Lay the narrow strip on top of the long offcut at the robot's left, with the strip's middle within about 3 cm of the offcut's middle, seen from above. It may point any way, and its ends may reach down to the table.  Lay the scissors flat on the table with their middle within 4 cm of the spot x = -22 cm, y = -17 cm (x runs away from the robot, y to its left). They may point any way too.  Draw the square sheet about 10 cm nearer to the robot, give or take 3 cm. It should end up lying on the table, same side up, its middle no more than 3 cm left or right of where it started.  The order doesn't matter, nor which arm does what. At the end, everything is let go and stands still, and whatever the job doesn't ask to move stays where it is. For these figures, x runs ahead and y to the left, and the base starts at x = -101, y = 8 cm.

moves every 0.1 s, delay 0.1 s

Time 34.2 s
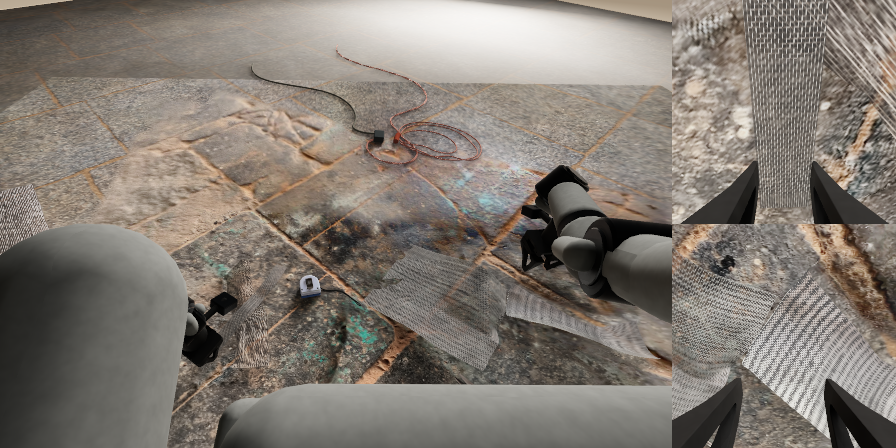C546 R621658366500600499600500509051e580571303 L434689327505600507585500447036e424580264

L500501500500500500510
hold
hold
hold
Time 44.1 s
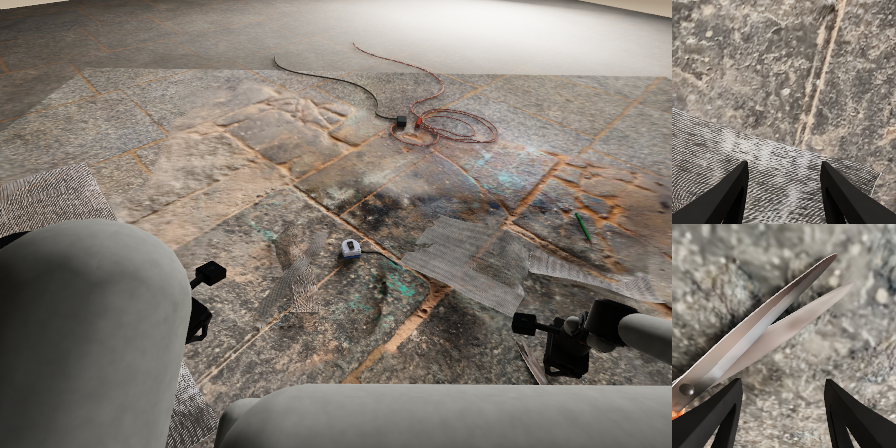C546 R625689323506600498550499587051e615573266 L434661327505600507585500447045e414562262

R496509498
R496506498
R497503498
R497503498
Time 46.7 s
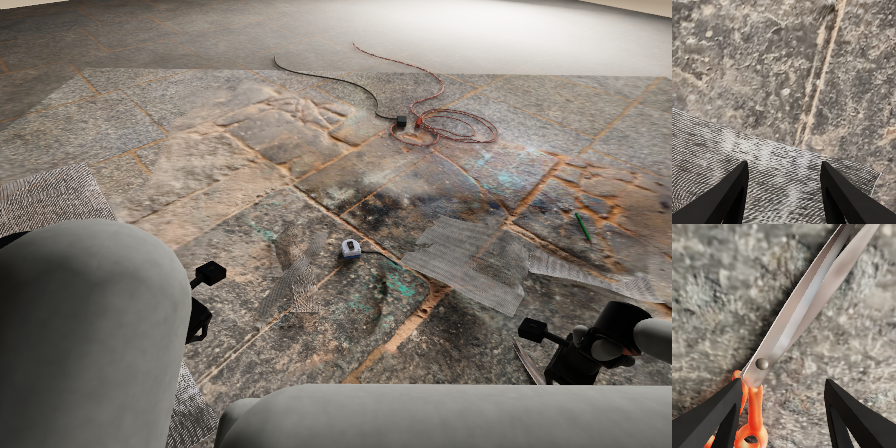C546 R620683309502600495576502565051e620566261 L434661327505600507585500447045e414562262

R502500479500517498500
R504500487500510498500
R504506493500503499500
R505509497
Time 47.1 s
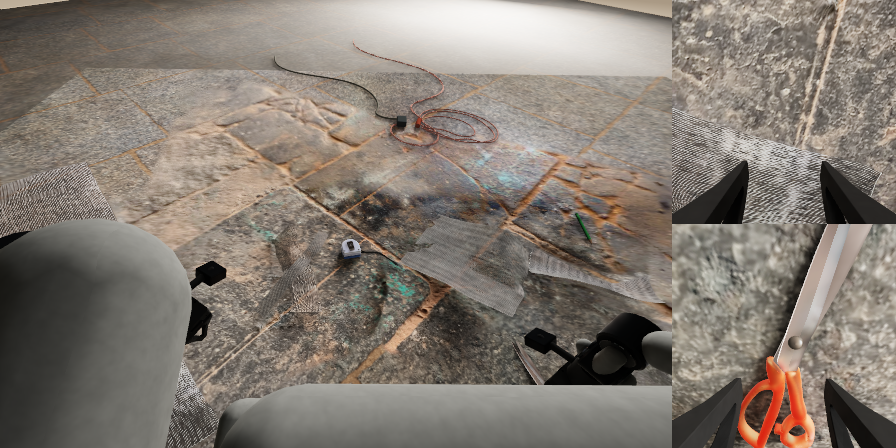C546 R618684303502600494585502553051e621566258 L434661327505600507585500447045e414562262

R505510498
R502509500
R501508503
R503507504
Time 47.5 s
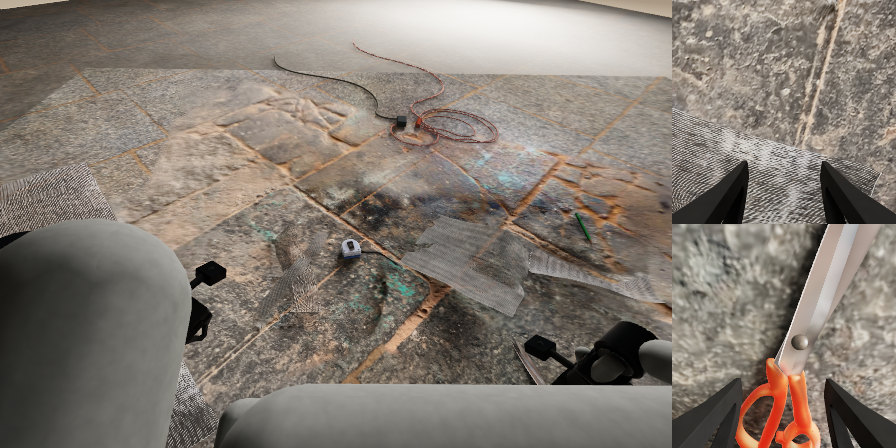C546 R619688301502600494585501553051e620568258 L434661327505600507585500447045e414562262

R503507503
R502507503
R502507503
R502504504
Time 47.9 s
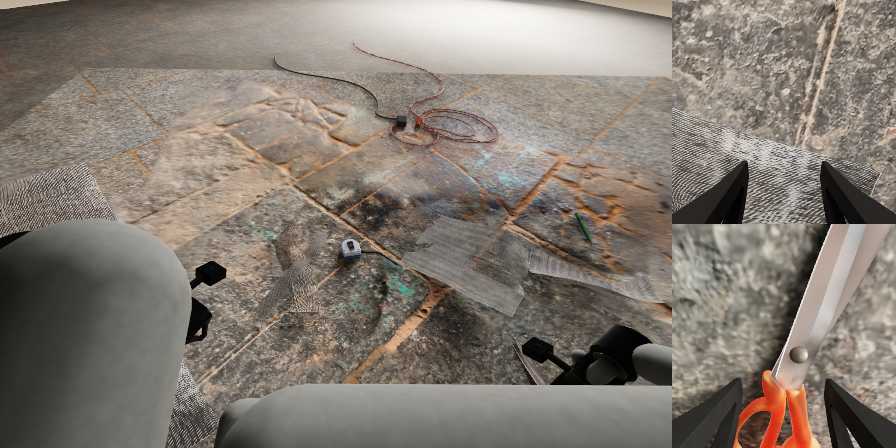C546 R619691301502600494585501553051e619571258 L434661327505600507585500447045e414562262

R503500503
R500500500500500500500 B500500500
R500500500
R502500501
R502500501
R501499503501500499494
R501498504502501499494
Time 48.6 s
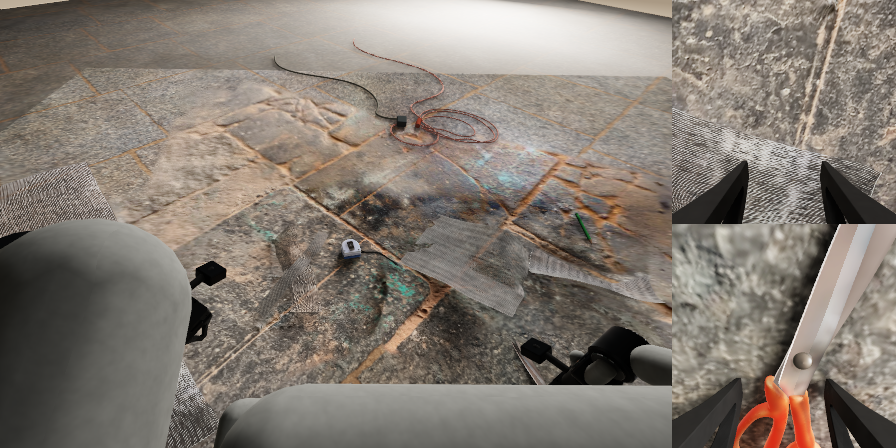C546 R619691301502600494585501553049e619571258 L434661327505600507585500447045e414562262

R502498503502501499488
R502499501501500499488
R501500501500500500488
R502499501500500500488
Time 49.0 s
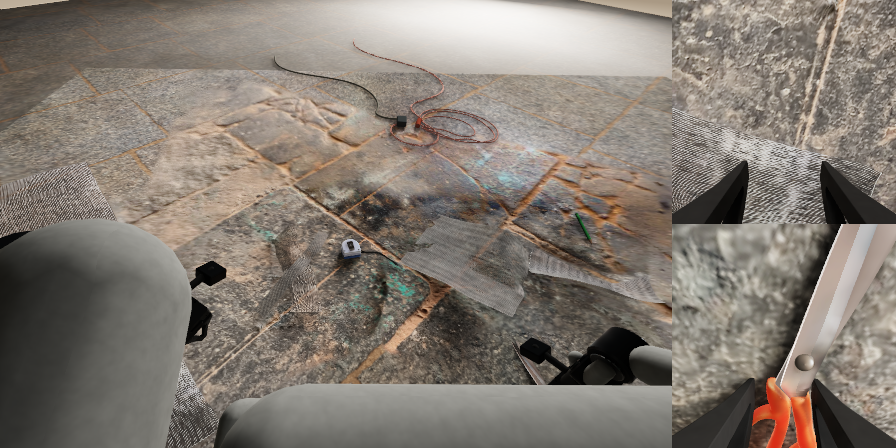C546 R619691301503600495585501552031e619571258 L434661327505600507585500447045e415562262

R503499501500500499488
R502500501500500499488
R502500502501500500488
R502500502501500500494
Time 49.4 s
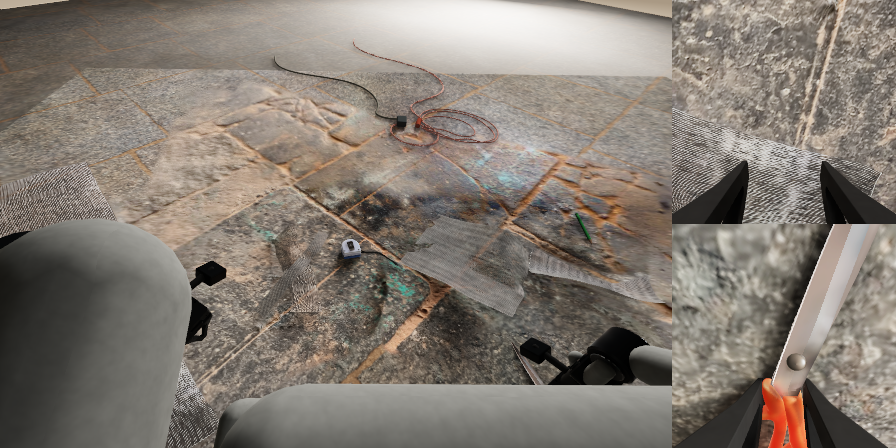C546 R619691302503600495585501552024e619571258 L434661327505600507585500447045e415562262

R501500501500500500494
R501500500500500500494
R501500501500500500504
R500489501
R500477503
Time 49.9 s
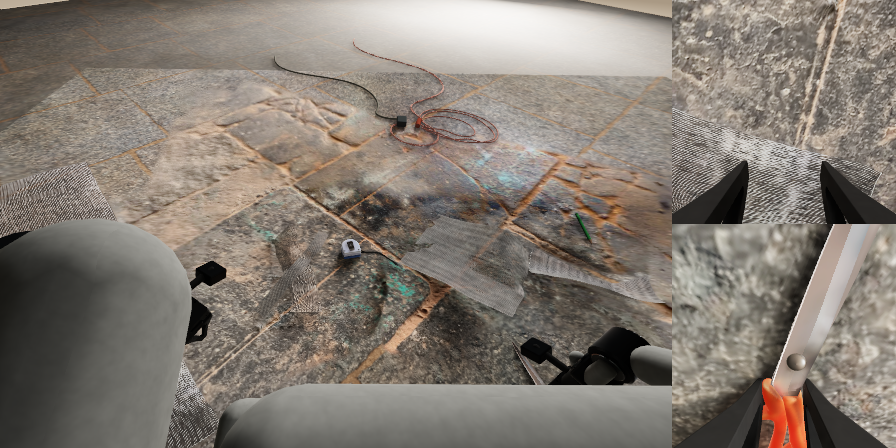C546 R618690301501600495586502552024e620570258 L434661327505600507585500447045e415562262

R501477516500494499500
R502484528501488498500
R496492537501485499500
R490498539501484500500
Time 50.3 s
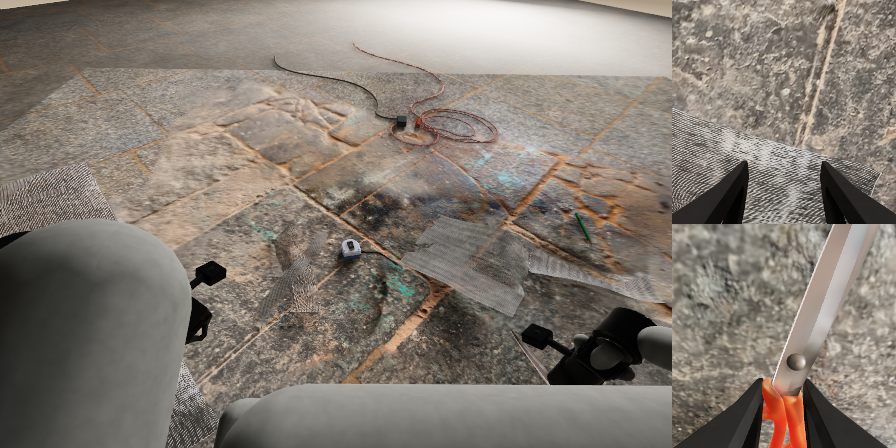C546 R618682310504600495577500563024e620566260 L434661327505600507585500447045e415562262

R491501528501490500500
R492500529501490501500
R492501534500486500500
R493499530501489500500
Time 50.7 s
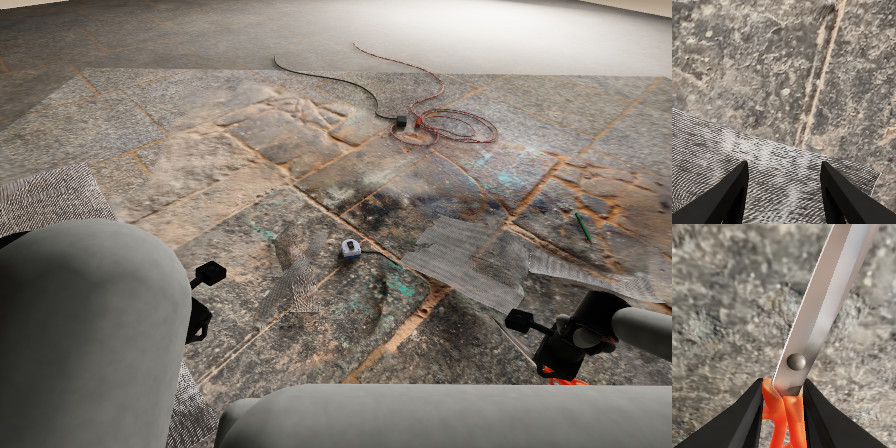C546 R617683320505600494565501576024e617569265 L434661327505600507585500447045e414562262

R490498530502491501500
R493501525501490501500
R494501524501490500500
R494499521500492500500
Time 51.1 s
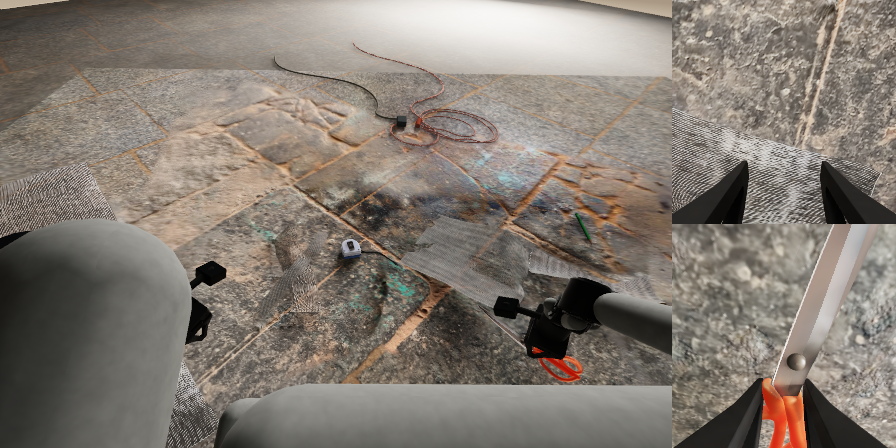C546 R614683330505600497555500583024e614571270 L434661327505600507585500447045e414562262

R494501517500494500500
R496503515501495500500
R496504511501496501500
R496504510500497500500
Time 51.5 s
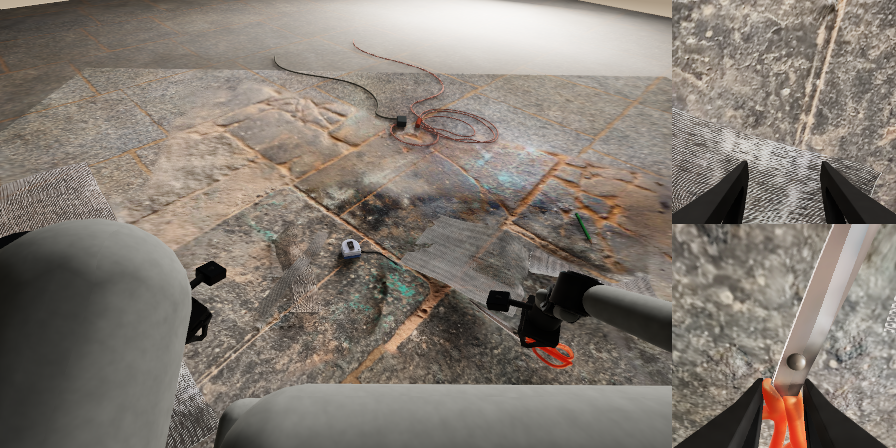C546 R613684334504600497549501587024e612573273 L434661327505600507585500447045e415562262

R497503510500497500500
R496502512501496500500
R497502512501496500500
R499501509
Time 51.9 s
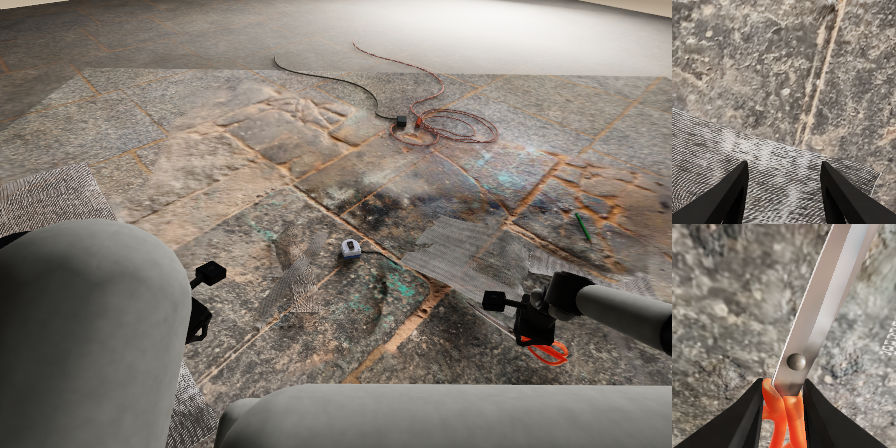C546 R612686336505600496545501589024e610574274 L434661327505600507585500447045e415562262

R498499507
R499499505
R499499505
R499499505
R499499505
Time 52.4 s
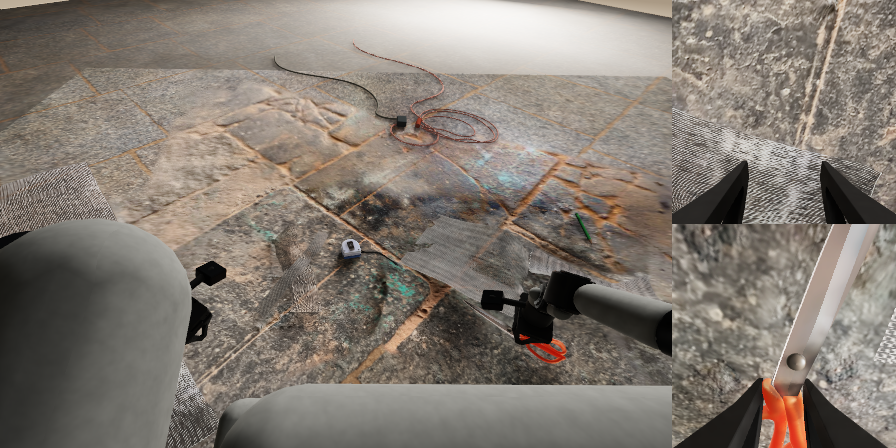C546 R612686337505600497545501589024e609575275 L434661327505600507585500447045e415562262

R500499504
R501500502
hold
hold
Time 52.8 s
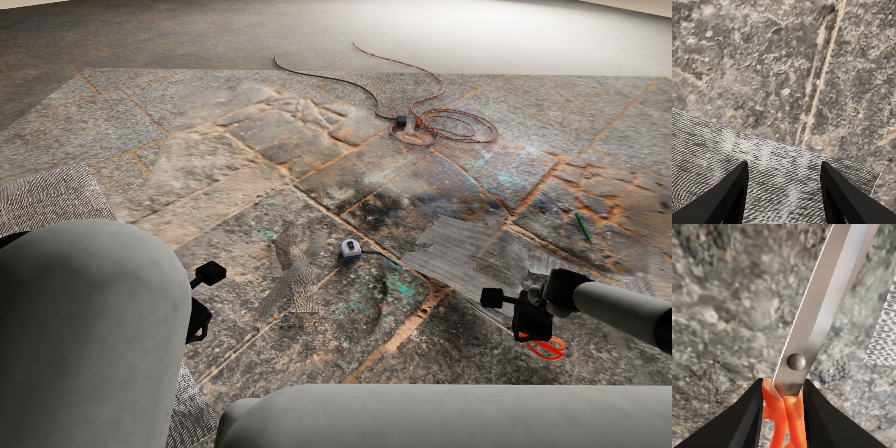C546 R612685338505600497545500589024e609575275 L434661327505600507585500447045e415562262

hold
R500506500
R500509500
R498510499
R497508498
R498509497
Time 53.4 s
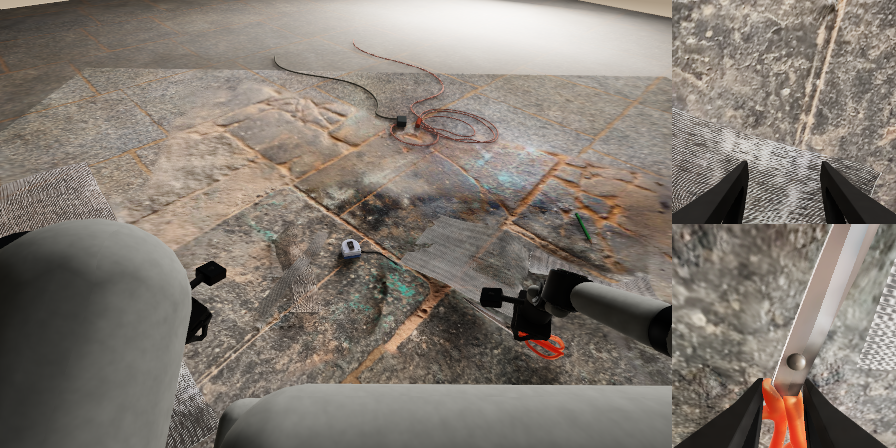C546 R612687339505600498545500590024e608576276 L434661327505600507585500447045e415562262

R499511496
R499512496
R497511497
R498507497
